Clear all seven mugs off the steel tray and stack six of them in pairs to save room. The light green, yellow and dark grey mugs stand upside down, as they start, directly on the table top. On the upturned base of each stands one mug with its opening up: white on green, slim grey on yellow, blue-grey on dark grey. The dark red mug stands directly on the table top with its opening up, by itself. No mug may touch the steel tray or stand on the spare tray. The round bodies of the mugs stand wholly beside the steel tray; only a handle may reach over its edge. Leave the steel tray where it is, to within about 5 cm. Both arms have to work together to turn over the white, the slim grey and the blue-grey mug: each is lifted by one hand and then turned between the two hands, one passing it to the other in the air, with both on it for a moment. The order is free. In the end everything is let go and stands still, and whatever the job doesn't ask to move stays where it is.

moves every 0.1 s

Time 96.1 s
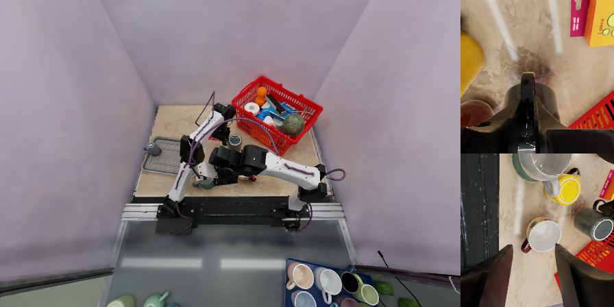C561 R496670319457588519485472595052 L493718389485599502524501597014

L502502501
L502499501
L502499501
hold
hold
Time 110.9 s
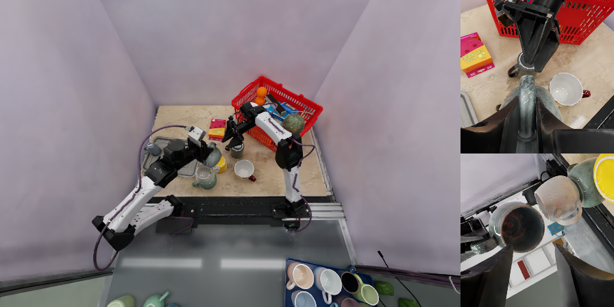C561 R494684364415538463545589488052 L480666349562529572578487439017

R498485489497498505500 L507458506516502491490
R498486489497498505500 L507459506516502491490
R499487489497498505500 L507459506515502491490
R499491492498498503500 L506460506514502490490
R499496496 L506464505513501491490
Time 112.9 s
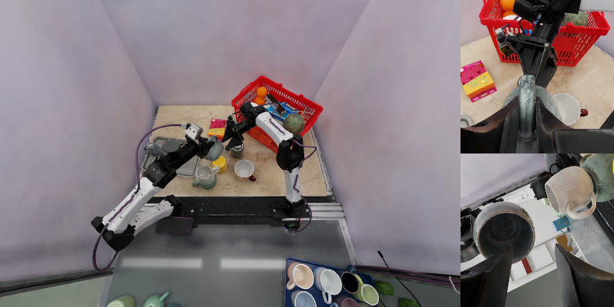C561 R494680361414533461540591487052 L482655351565513574576490435017

R500503501 L500502499
L500502499
hold
L499502500
L499502500
R491500494502500504500 L499502500
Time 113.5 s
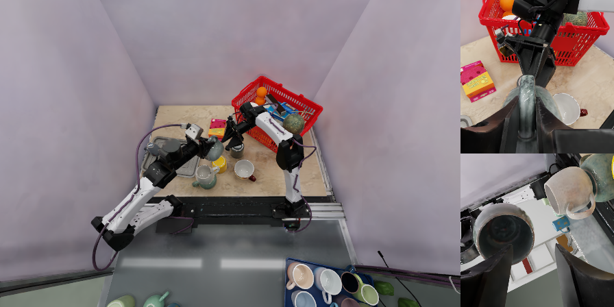C561 R494680361414533461540591487052 L483655351565514574576490435017

R482499487504499508500 L499502500
R478501479503500507500
R477492475504500507500
R481483478505501506500
R485481484505503505500
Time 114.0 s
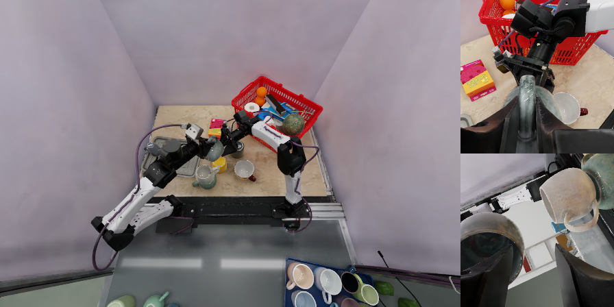C561 R487685353414530459538592488052 L482655351565514574576490435017

R489485489504503503500
R492491490502503501500
R494492492502503500500
R497493490
R498492490
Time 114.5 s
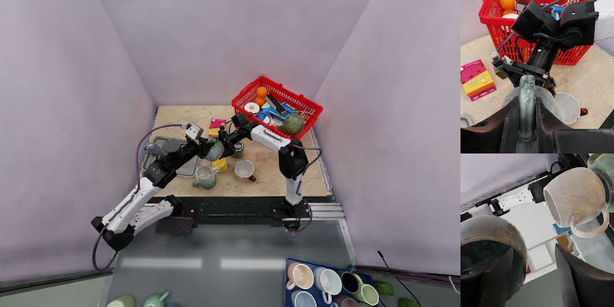C561 R484686349414530459538591487052 L482655351565514574576490435017

R500490492502501501500
R501490494
R503490499502501502460
R503489502501501502460
R503489502501501502460
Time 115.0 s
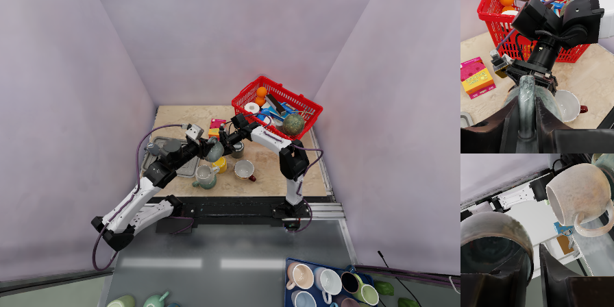C561 R483684348414529459537592487011 L482657351565516574576490435017

R503493503502502501486 L500496501
R503494503502502500493 L500494502
R503494503502502500493 L501494501
R503494503502502500493 L501494501
R503494503 L501494501
R503494503 L500494502
R502494502 L501495501
R502495501 L501495501
R501496501 L500496501
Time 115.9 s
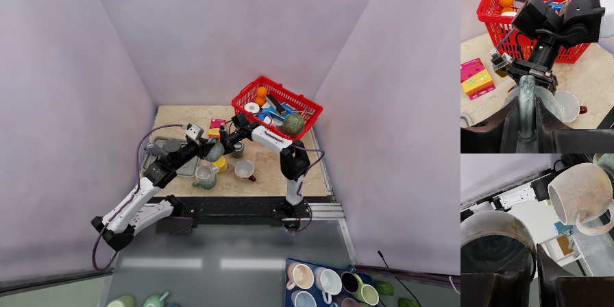C561 R484683348413529460537592488008 L483656351566515574575490435017

R500497500 L499498501
hold
hold
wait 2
L499501500499500500540
L499501500499500500540
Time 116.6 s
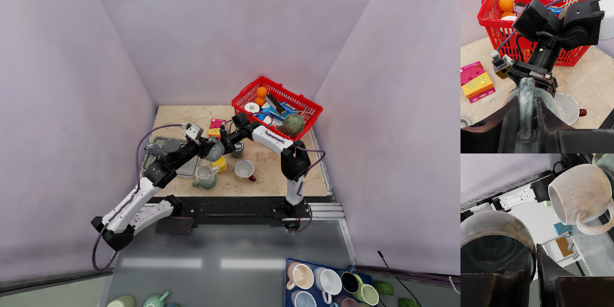C561 R484684349413531461538592488008 L483653351566510574575490435037

R501500500 L499504498498500501540
R501496497499498502493 L499522497492501506513
R505499499502497499493 L492530487487505512509
R508503501506496495493 L484528475485509516500
R508504503508496494493 L481527470484510518500
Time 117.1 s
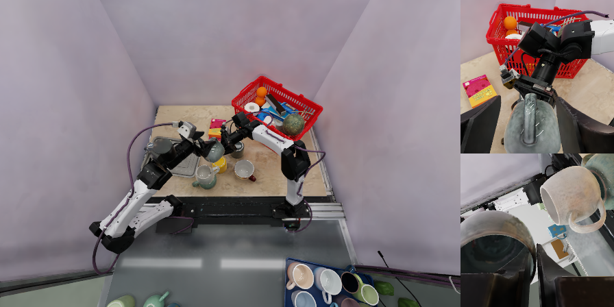C561 R485684349415537463543590493008 L479644349566504575575492434065

R510506506512495490493 L475535470482515523500
R514511507514495486493 L471549474478519528500
R516512511516495485493 L465561486474520530521
R518512513516495485493 L468571490471522528521
R516512512513496488493 L480572486470524522515
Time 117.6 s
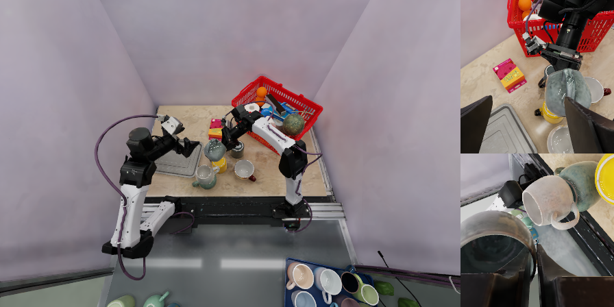C561 R489684354423556471555582515008 L461643350564523573573510432086

R516514513511496489493 L484570485471522517500
R516516513511496490493 L485562485474519514500
R516516515511496490493 L481555489477515513500
R512513513509496493493 L485548488479512510500
R513513515509497493493 L484547487478511509500
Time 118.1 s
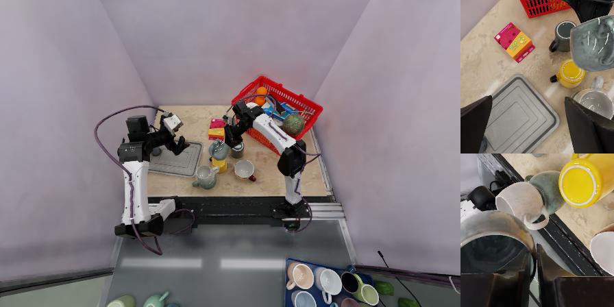C561 R495687359431570479563571530008 L450657357563547562563516424086

R514515517510497492493 L482548487477511510500
R516516520512497491493 L477547489478509511500
R512514517509497493493 L485541484479508507500
R511512516509497493493 L484544483478508508500
R511510516510498493493 L481543484478508509500
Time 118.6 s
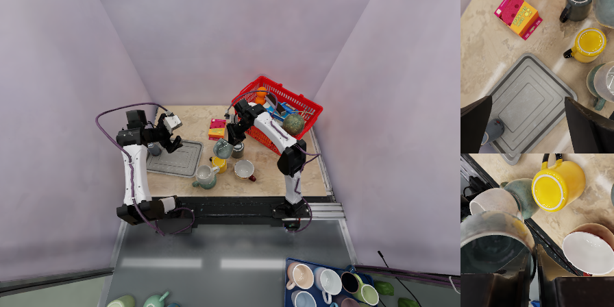C561 R500691364439578488568560542008 L440665362556561556556522420086

R512510518512498492493 L475544489477508511500
R509508515509499494493 L482541485477507507500
R506502514511498495493 L482542482476507507500
R503497514513498496493 L481541481476507507500
R501493514516497496493 L476542484476507508500
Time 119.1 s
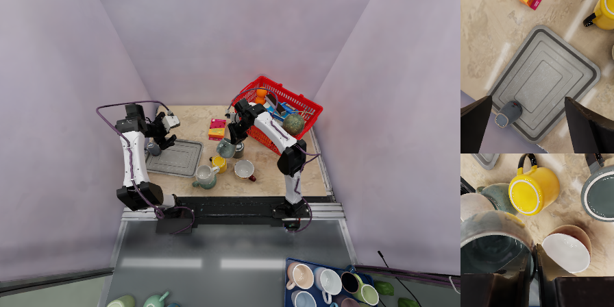C561 R504694369447585496573548550008 L428673369546574549548526416086

R500491513514497497493 L482539481476506505500
R499490513516497497493 L482540479475506505500
R499490513517497496493 L481538479475506506500
R501492513519496494493 L477540481475507507500
R500491511516497495493 L483538478475505504500
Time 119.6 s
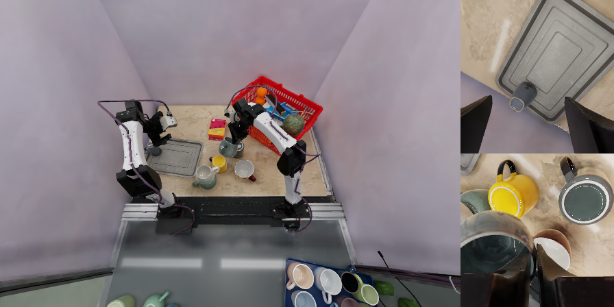C561 R506695373455589507575533557008 L415682375534585541540527412086

R502492511516497495493 L483540476475506504500
R503495510515498494493 L482538476475506505500
R504497511516498492493 L477538479475506507500
R502497508514498494493 L484536476475505504500
R501495510515498494493 L483537476475505504500
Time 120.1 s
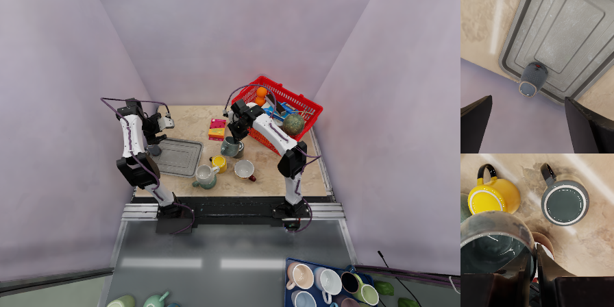C561 R509695375463591518576518563008 L403690380521592532532525409086

R501493511516498494493 L482536478476505504500
R501491514518498493493 L477537482476506506500
R500490512517498495493 L482535479477505504500
R499490512517498495493 L482537479477505504500
R499490512517498495493 L481538479477505504500
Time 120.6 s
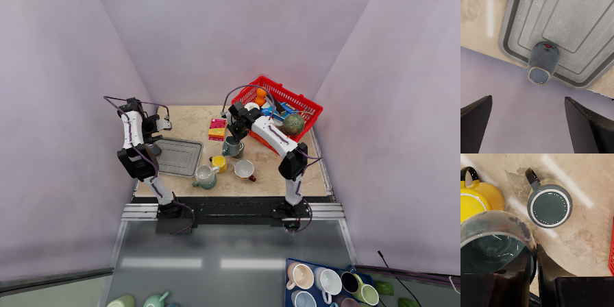C561 R510695378471591529575503567008 L391697385507597524525522406086

R499489512517498494493 L479538481477505505500
R498489511516498495493 L482538480477504503500
R498489511516498495493 L487537477477504501500
R499489511515498496493 L492532475478504500500
R499489511515499496493 L496529473479503498500
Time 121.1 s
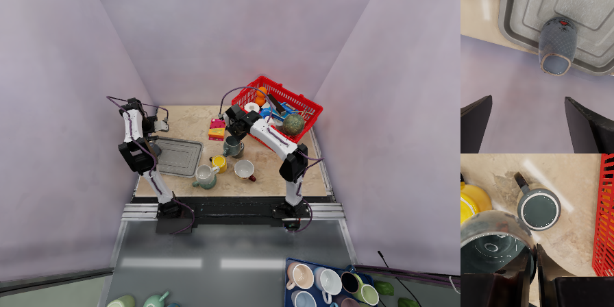C561 R510695379476590538572490569008 L380704390495598518519518404086

R499489511514499497493 L499528471479503497500
R498489510514500498493 L502528470479502496500
R497489510513500499493 L504527469480502495500
R497489510512500499493 L511525467480501492500
R497488512513500498493 L517522464481501490500
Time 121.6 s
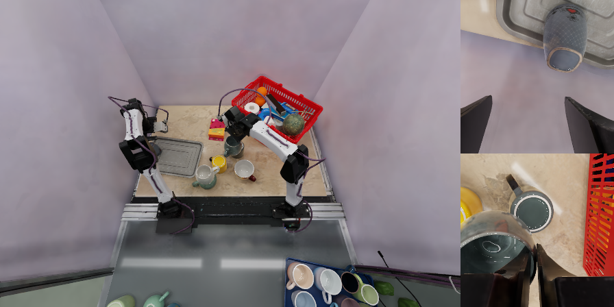C561 R511695380480588543570482569008 L376707392490598515516517403086

R498489513513500498493 L521521463481500489500
R499490512513500498493 L524521461480500488500
R498490510511500499493 L523521461480500488500
R498488509510501500493 L523521461480500488500
R497487508509501501493 L523521461480501488500
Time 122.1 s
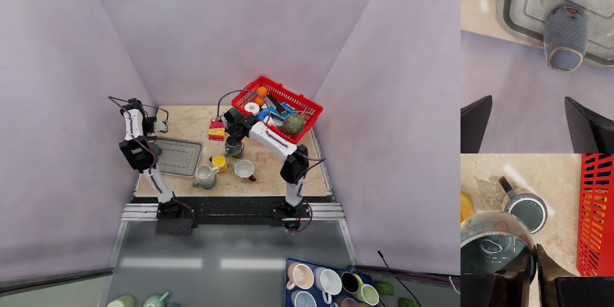C561 R511696381482587547568477569008 L376707392490598515516517403086

R496487508509501501493 L523521461480501488500
R496488507508501501493 L523521461480501488500
R496489506507501502493 L522520462481500489500
R498492505505501502493 L520518465482500490500
R500496504503501501493 L517515468484500492500
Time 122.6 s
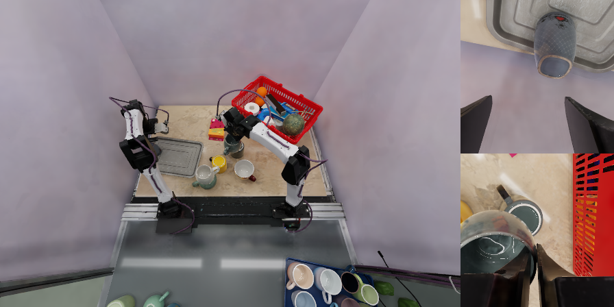C561 R510692383481583553569473567008 L379709389495599510517511402086

R500500503 L514511471486500493500
R500503501 L511507475489500495500
R500503500 L508503481492500497500
R500504500 L506501486494500498500
R500503499 L503498491497500499500
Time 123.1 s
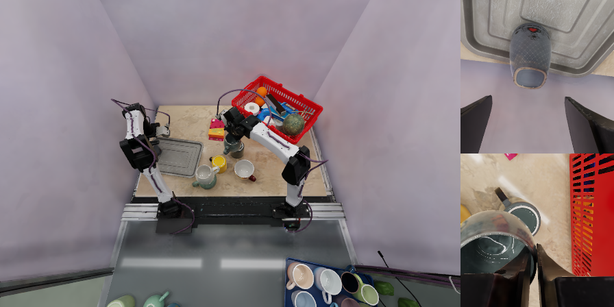C561 R510692383481582554569472566008 L382713383500600500517500401086

R500503500 L501497496
R500503500 L500497499
R500503499 L499497501
R500503500 L499497501
R500503499 L499497501
R500503499 L499497501
R500503499 L499497501
R500502499 L499497501
R500502500 L499497502
R500502500 L499497502
R500502500 L499497502
R505513509498498500493 L500501504502504501500
R511523519496497500493 L501505506503508501500
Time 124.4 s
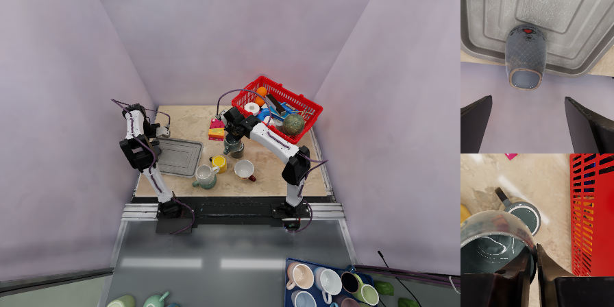C561 R511693384481582553569473567008 L382713382501600498516498401086

R510524520496497500493 L501506506502508501500
R515524527498498501493 L501509509503510502500
R514523530 L502512512504512502500
R511523526500498503493 L503519509503510502500
R507524522501499503493 L502522508502507501500
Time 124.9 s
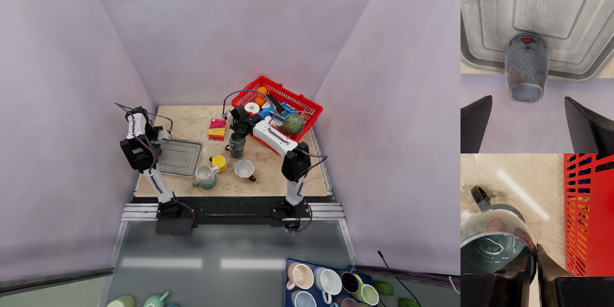C561 R518701392482584551569474568008 L383718383501600499507499400086

R503524513 L500524507501504501500
R499523506500499502493 L499524506
R497515504 L499520505
R499514500 L500521503499501500500
R500514497496499500493 L499520504
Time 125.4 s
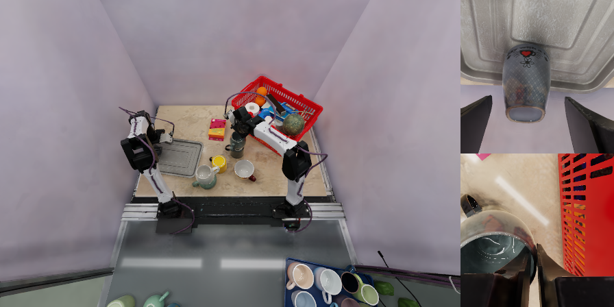C561 R519704395481582554570473566008 L383724383500600500506500400086

R502514495496499499493 L500522502498501500500
R502514495496499499493 L501524500497501499500
R502514495495500499493 L501522500496501499500
R501511495496500499540 L499518501
R500508495497500500540 L498517501498500500500
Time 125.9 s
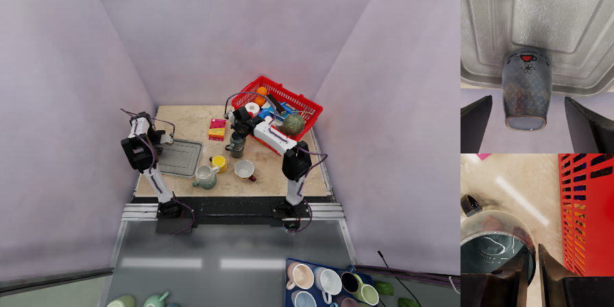C561 R519704395481582554570473566029 L383727383500600500506500400086

R499505496497500500539 L497515501
R499502496498500500508 L496513501
R499501496 L496511501
R499501497 L497511501
R499501497 L498511501
R499501496 L498511501
R499501497 L498511501
R499501497 L498511501
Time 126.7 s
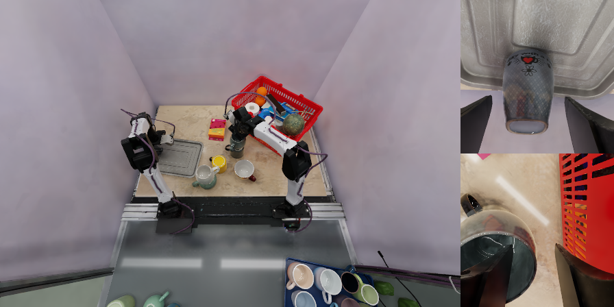C561 R519704395481582554570473567052 L383728383500600500506500400086

R499501497 L498510501
R499501497 L498507501
R499501497 L498502502
R499501498 L498498502
L498497502
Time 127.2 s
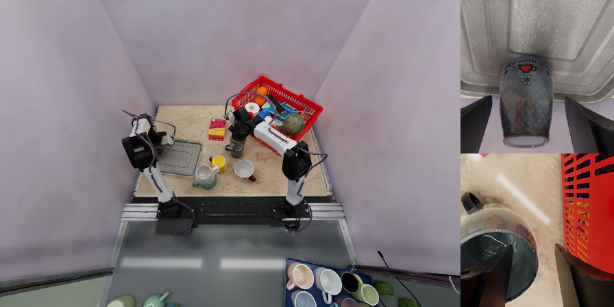C561 R519705394481583553570474567052 L383731383501600498505498400086

L498497502
L498497501
L499497502
L499497501
L499497501
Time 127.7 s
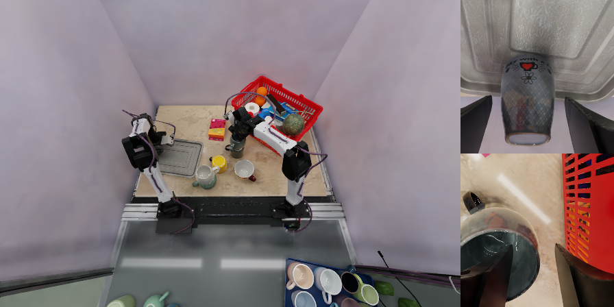C561 R518705394481583552570474567052 L383731383500600498505498400086

hold
hold
R500491499499500503500 L500498500501499500460
R499483498497501507500 L500498499500499500460
R498475495496502510500 L500498499500499500460
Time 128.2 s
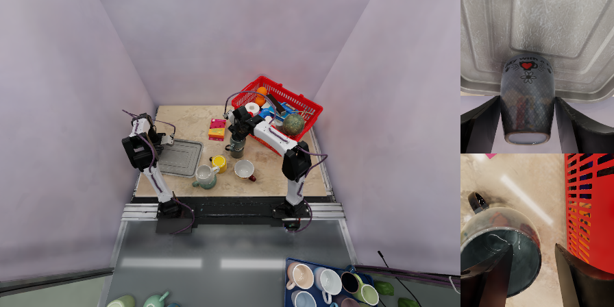C561 R517702393478583551570477568052 L383730384500600499505498400063

R499470493495503511500 L500498500501499500460
R500469491493503512500 L500498500501499500460
R502467490493504514500 L500499500501499500460
R501469492493504515500 L500499499
R499473491493504515500
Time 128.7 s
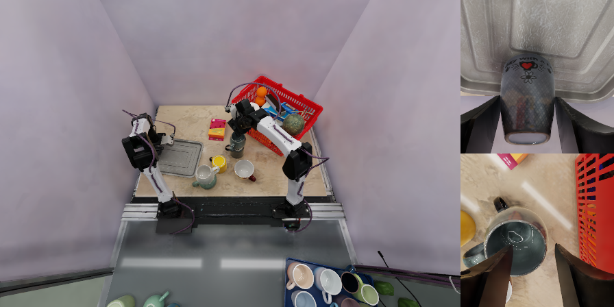C561 R514694391467583545574493567052 L383730384500600499505499400063

R497474490493503515500 L500488500
R496475490494503516500 L500478500
R496478489494503516500 L500473501502500500490
R497480489493503516500 L501470501
R498479487493503516500 L506467500507501495490
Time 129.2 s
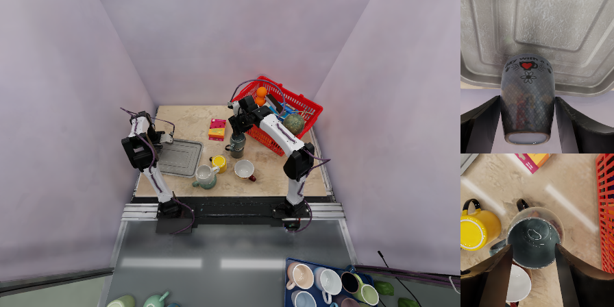C561 R511690388456581538576511564052 L382727384500600499505499400063

R498480486492503515500 L511463500511502490490
R498480487493503514500 L525463499514503486490
R498480488494502513500 L537467499516505485490
R499479489495502512500 L550475497515506485490
R499478490496501512500 L555481494514507484490
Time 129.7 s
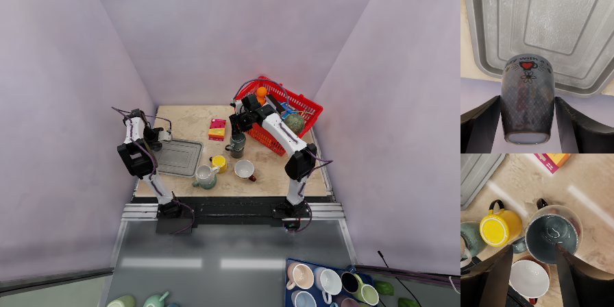C561 R509687385446578532575527560052 L390715382512598514505514401063

R500477491496501511500 L555482496515506485490
R499477491496501511500 L555479499516505485490
R501479493497501509500 L542482502514503488490
R500478494498501510500 L541482502513503488490
R500477494498501510500 L543483501513503487490
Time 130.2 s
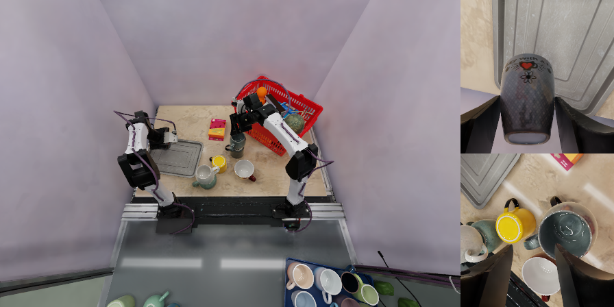C561 R507685383440576526573538557052 L405708379524593528503528404063

R499476494497501511500 L549483496514503485490
R500477495499501509500 L542485498512503487490
R500476495498501509500 L542481500513503487490
R499476495498501510500 L543480501514503487490
R498476495497501511500 L548482498515504485490
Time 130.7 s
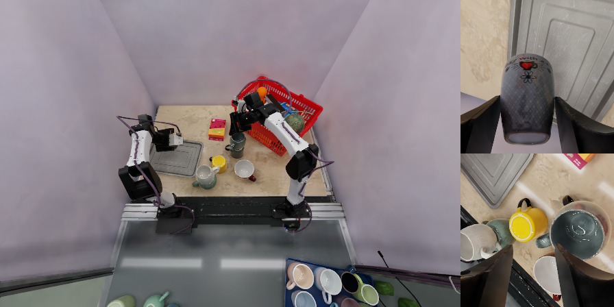C561 R505682381435573523571547553052 L417702376534586538505539408063

R498478494495501511500 L552478496516505484490
R496478494495501511500 L552473498518505483490
R496478495495500511500 L547474501517505483490
R495481495494500511500 L548474500518505482490
R495483496493500511500 L548473499518505482490
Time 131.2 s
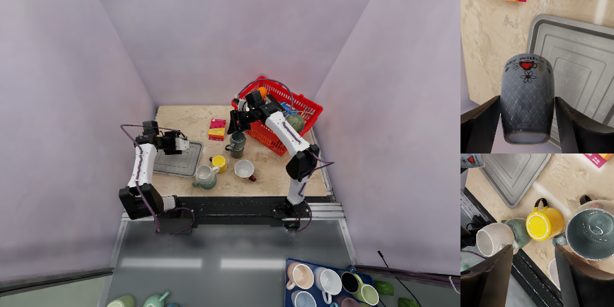C561 R503678379429568518566557548052 L432695371546572551508554416063

R496487497493500510500 L543475500517505484490
R495486498492500510500 L544470500519506483490
R494486498492500511500 L543467501520507482490
R495488499493500510500 L538473502518506484490
R494487499493500510500 L539468500519507483490
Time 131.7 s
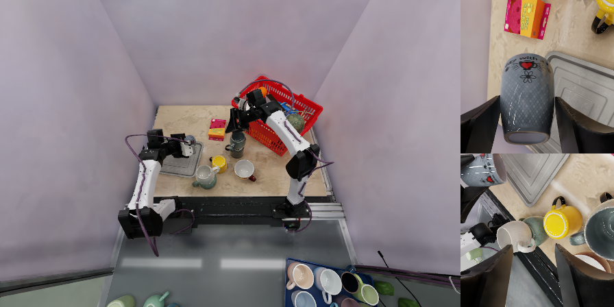C561 R500674377423562512561567542052 L445687368557555561515566427063

R492484500493500512500 L540464499522507482490
R493485502495500510500 L533469501518507485490
R493483502494499511500 L534464499521507484490
R492482502493499512500 L533459499523506483490
R491480500491499513500 L534458496526506482490
